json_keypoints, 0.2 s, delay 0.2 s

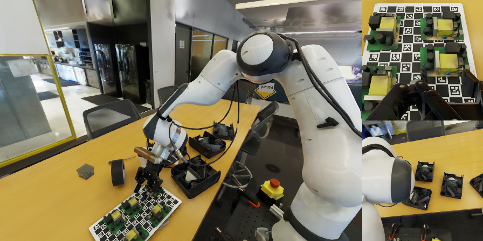R 517 244 52, -10 70 -70, 99 5 -9, 49. Camera 117 462 603, 59 -68 -42, -74 -67 4
{"arm": {"points": [528.9, 159.3, 135.9, 482.8, 242.3, 54.8, 551.3, 245.4, 48.3]}}

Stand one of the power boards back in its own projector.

{"arm": {"points": [532.4, 171.7, 119.7, 489.0, 254.4, 37.0, 557.1, 256.9, 32.0]}}
